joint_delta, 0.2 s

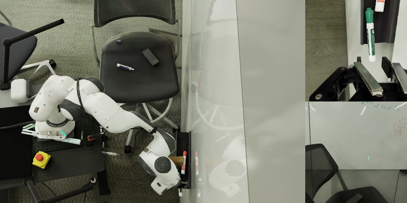R joints -30 33 -14 -90 17 133 50, 566 -490 178, 20 -7 -98, 96 -20 21, 39. Camera 395 -891 1982, 6 44 -90, 99 -14 0

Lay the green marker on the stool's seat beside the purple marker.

R478512512521518485468499
